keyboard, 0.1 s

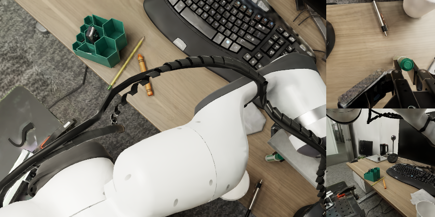R 277 961 71, -21 95 -23, -72 1 69, 18. Camera 1052, 0 98 18, 100 0 0

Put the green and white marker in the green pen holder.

> x18
